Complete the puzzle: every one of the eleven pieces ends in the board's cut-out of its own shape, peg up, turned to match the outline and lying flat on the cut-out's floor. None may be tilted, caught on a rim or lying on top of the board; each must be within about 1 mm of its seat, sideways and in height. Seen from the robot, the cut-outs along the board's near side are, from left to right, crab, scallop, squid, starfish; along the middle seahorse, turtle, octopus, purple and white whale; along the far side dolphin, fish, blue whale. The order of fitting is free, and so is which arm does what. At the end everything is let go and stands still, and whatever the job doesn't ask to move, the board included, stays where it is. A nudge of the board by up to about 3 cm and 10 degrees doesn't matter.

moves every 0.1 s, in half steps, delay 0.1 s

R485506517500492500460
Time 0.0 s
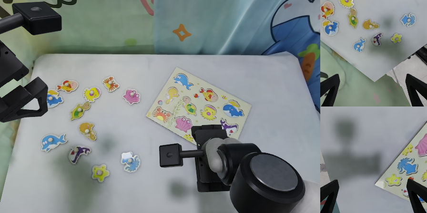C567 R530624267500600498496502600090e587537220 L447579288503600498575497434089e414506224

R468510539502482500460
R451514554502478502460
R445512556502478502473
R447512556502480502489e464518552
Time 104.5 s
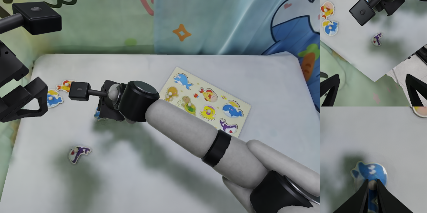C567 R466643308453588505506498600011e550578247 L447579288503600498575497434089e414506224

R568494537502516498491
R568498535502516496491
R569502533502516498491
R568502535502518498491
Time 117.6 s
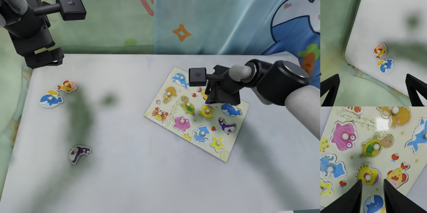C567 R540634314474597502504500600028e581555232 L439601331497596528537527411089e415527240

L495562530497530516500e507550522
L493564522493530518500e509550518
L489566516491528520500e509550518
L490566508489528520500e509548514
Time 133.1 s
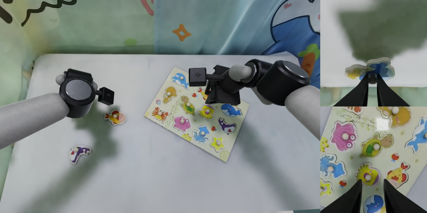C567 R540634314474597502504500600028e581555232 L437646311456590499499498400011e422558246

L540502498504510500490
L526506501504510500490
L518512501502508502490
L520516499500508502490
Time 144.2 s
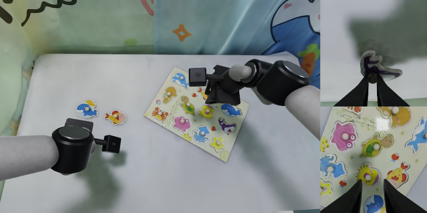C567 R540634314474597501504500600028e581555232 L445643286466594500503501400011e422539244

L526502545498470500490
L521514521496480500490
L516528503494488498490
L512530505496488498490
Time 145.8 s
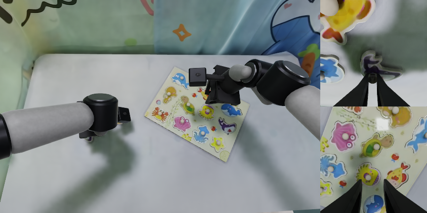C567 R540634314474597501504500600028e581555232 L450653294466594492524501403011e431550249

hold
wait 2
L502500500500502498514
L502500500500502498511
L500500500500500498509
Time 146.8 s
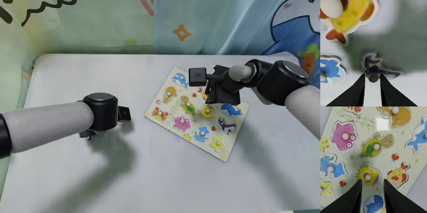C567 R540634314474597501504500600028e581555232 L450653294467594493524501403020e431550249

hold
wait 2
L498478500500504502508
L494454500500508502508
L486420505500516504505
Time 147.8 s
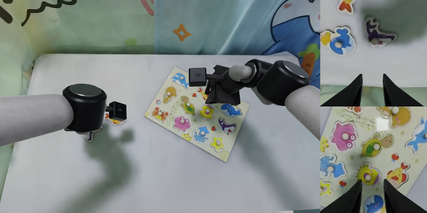C567 R540634314474597501504500600028e581555232 L448631295465594499504501400027e427530244

L467394510502522506500
L469392511502524506500
L471394511500524506500
L469394511502522506500
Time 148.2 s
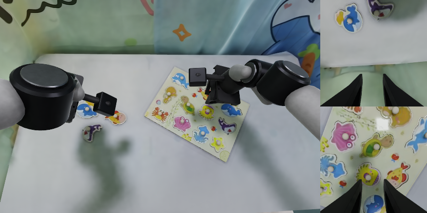C567 R540634314474597501504500600028e581555232 L443611297464593505487500401027e424513234

L470394509502522506500
L468398506500524508500
L468400508502524508500
L472414509502520506500
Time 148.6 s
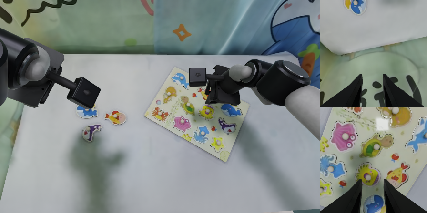C567 R540634314474597501504500600028e581555232 L439591299463592513468501405027e422502223

L476428509502518504500
L482448507502516504500
L484460503500516504500
L488476501500508504500
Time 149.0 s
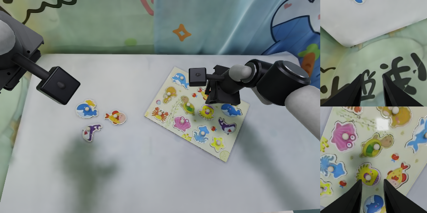C567 R540634314474597501504500600028e581555232 L437580300463591519455500411027e420498216

L490488502
L494496502
L494496502
L494496502
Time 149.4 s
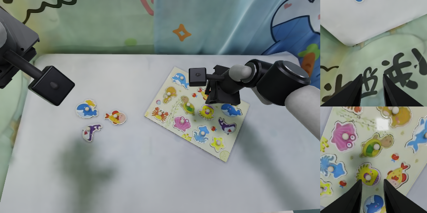C567 R540634314474597501504500600028e581555232 L436579300463591519454499411027e420497215

L496496502
L498498502
hold
hold
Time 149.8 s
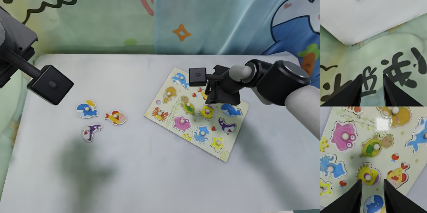C567 R540634314474597501504500600028e581555233 L436579300462591519455500411027e420497215

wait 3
R470502497500494498500
R440504495502486494500
R418508492502482494500
R410508490502480496500
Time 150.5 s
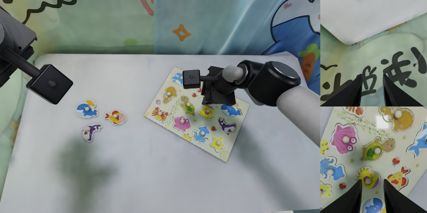C567 R531635313478598501496498600028e578556235 L435579300462591519455500411027e420497215

R422508492502484494500
R426508493500484492500
R420510492500484492500
R424510492502486494500
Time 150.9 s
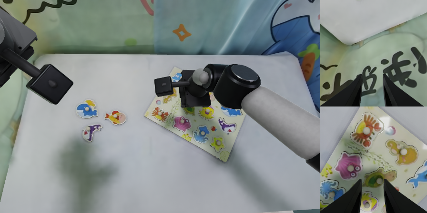C567 R516637311483599500485498599028e572559240 L436579300462591519455500411027e420497215

R426510493502488494500
R428512493500488492500
R424510492500486494500
R420510490500484494500
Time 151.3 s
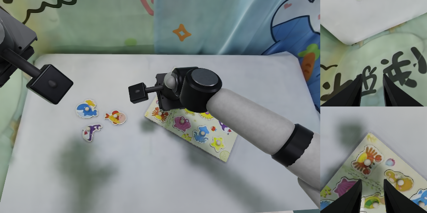C567 R504640310487599499477498597028e565562245 L436579300462591519455500411027e420497215

R426512493500486492500
R426512493502486494500
R422512492502486494500
R424514490502486492500
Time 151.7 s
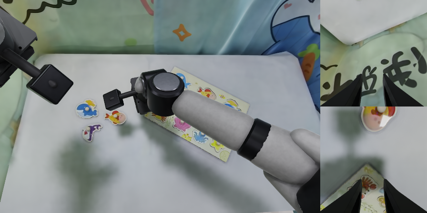C567 R490642309492600499468498595028e555564249 L436579300462591519455500411027e420497215

R430514491500486494500
R452508494500490498500
R466510496500492496500
R470514493500492494500
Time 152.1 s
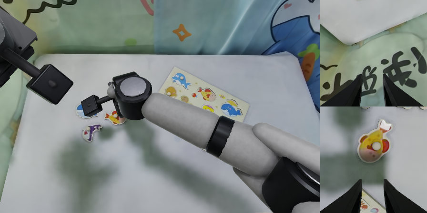C567 R480644308495600500462499592028e546566252 L436579300462591519455500411027e420497215

R468514491500492496500
R464508492500492498500
R476508495500492498500
R488508493
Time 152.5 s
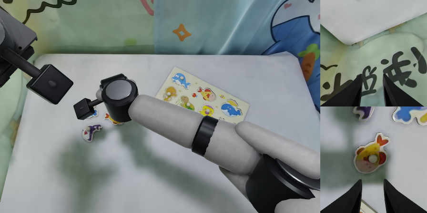C567 R474646307498600500457499590028e541567253 L436579300462591519455500411027e420497215

R490508496
R492510498500496498500
R490512496498494498500
R488510493498494498500
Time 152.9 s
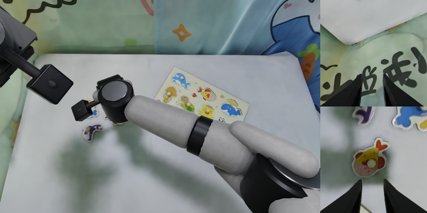C567 R473647307499600500455499589028e540567253 L436579300462591519455500411027e420497215

R490510494500496498500
R488510493500494498500
R492510496
R496506498
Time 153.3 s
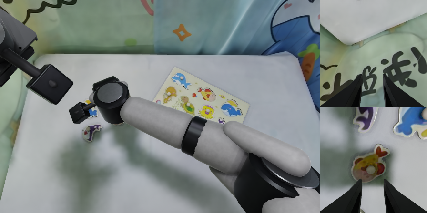C567 R471648307500600500453500588028e538568254 L436579300462591519455500411027e420497215

R498504496
R498504496
R498504496
R498504498
R498502498
hold
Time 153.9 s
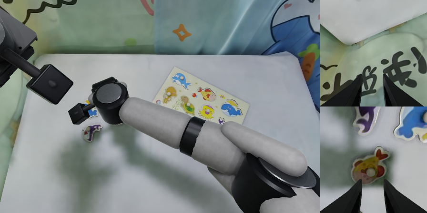C567 R471649307500600500452500588028e537568253 L436579300462591519455500411027e420497215

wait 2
R496506498
R494512496
R494514496
R496512498
R496510500
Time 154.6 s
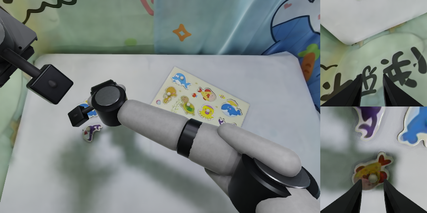C567 R470651305500600499452501588028e536569253 L436579300462591519455500411027e420497215

R496510500
R496506500
R498506502
R498506504
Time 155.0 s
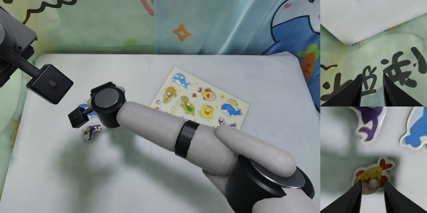C567 R470652305501600499452501588028e536570253 L436579300462591519455500411027e420497215

R498506504
R498502504
R498500506
R500498506
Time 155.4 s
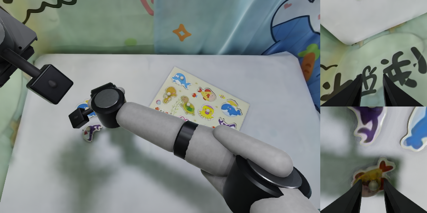C567 R470653305501600499452501588028e535570253 L436579300462591519455500411027e420497215

R500498504
R500498504
R498498504
hold
hold
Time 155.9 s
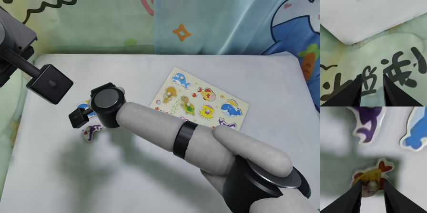C567 R470653305501600499452501588028e535570253 L436579300462591519455500411027e420497215

R500500502502502500472
R500500502502502500472
R502500500500500500486
R502500500500500500491
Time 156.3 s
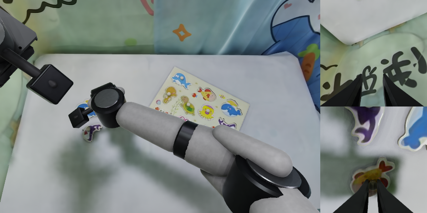C567 R470653306500600500452500588011e536570253 L436579300462591519455500411027e420497215

R500500500500500500491
R500500500500500500491
R514480503500504500491
R528460505500506498491
R553460517500510496491
R571468525502512496491
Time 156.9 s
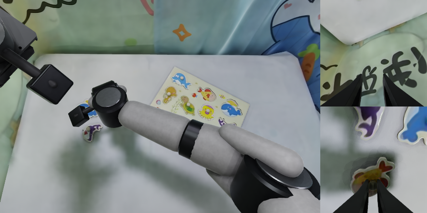C567 R473648306501600501454500589011e539568253 L436579300462591519455500411027e420497215

R573476523502512496491
R573480523502512496491
R569480525504512498491
R567482525504512498491
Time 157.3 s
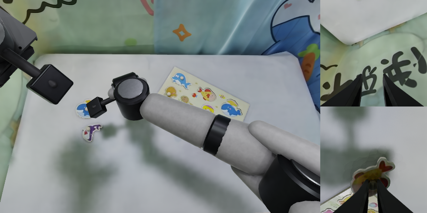C567 R487645310503600502461500592011e547564252 L436579300462591519455500411027e420497215

R573488525502510498491
R573488527502510498491
R571488525504510498491
R569492523504510498491
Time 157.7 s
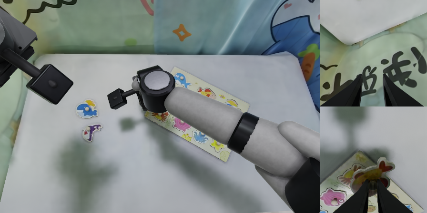C567 R501644315505600503469499595011e554561250 L436579300462591519455500411027e420497215

R567494521502510498491
R573496523502510498491
R573498523502510498491
R579498526502512498491
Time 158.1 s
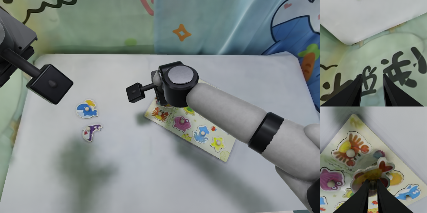C567 R514643319507600504474498597011e559560248 L436579300462591519455500411027e420497215

R575498524502510498491
R573500523502510498491
R573502521502510496491
R571502521502510496491
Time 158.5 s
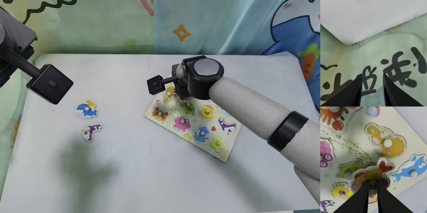C567 R528643323509599505481496598011e563558247 L436579300462591519455500411027e420497215

R571504521502510498491
R573506523504512498491
R573506521502512498491
R563508519502510498491
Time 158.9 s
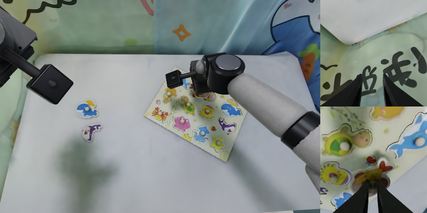C567 R542644327511599506488495599011e564558246 L436579300462591519455500411027e420497215

R553508519502510498491
R533508512502506498491
R526510509502506498491
R518512509502506498491
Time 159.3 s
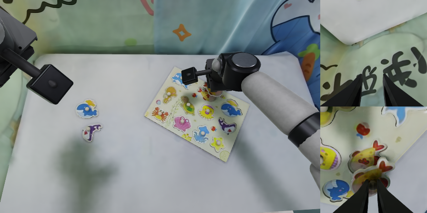C567 R551646330514599507495494600011e564560246 L436579300462591519455500411027e420497215

R514508509502506500491
R504512502
R496514502
R492514500
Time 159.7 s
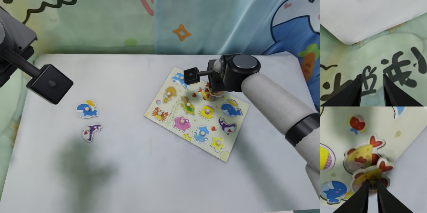C567 R553648330514599507497494600011e564561246 L436579300462591519455500411027e420497215

R494508500
R496502502
R492502500
R490504498
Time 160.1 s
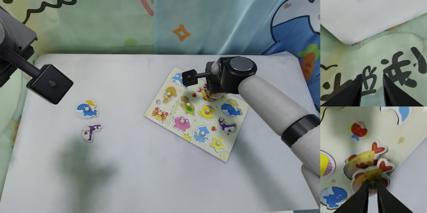C567 R552649330513599507497493600011e563562246 L436579300462591519455500411027e420497215

R490506498
R488504497
R490504498
R492502498
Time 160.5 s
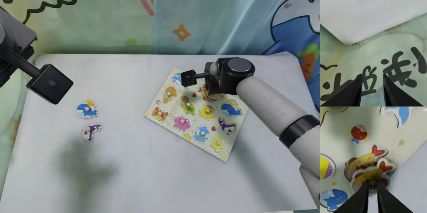C567 R551650330513599507497493600011e563562246 L436579300462591519455500411027e420497215

R494500500
R496500500
R496500500
R496500500
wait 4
R502500498500498500491
R504498496502496498491
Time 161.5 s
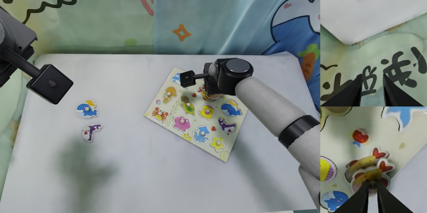C567 R550650330513599508496493600011e563562246 L436579300462591519455500411027e420497215

R502500496
R502504496
R502506496
R502506496
